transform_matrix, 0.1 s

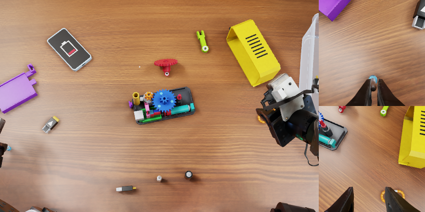R 258 -217 155, 57 39 -73, 59 -80 3, 31. L 200 403 45, 45 -20 -87, -33 -94 5, 5. Camera 19 35 906, 31 -2 -95, -1 -100 1
right matrix: 0.571 0.594 0.567 0.258 0.448 -0.804 0.391 -0.217 0.688 0.031 -0.725 0.155; gripper: 0.031
left matrix: 0.833 -0.326 0.448 0.200 -0.261 -0.944 -0.200 0.403 0.488 0.050 -0.871 0.045; gripper: 0.005

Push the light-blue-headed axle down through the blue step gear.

right matrix: 0.603 0.552 0.576 0.284 0.307 -0.827 0.472 -0.192 0.737 -0.108 -0.668 0.153; gripper: 0.030
left matrix: 0.815 -0.280 0.506 0.222 -0.211 -0.959 -0.190 0.404 0.539 0.048 -0.841 0.079; gripper: 0.000
